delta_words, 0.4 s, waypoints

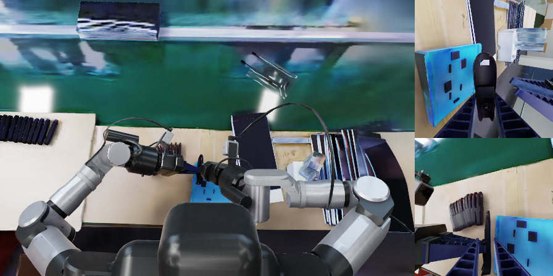R 2 1114 259, -43 75 51, 86 50 0, 22. L -29 1149 248, 87 50 -2, 50 -87 -2, 27. Camera 1268, 0 95 30, 100 0 0

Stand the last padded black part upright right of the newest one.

R left 10 down 24 away 14 tipnear 1 cw 1 open 1 L up 1 away 2 tipaway 0 close 10
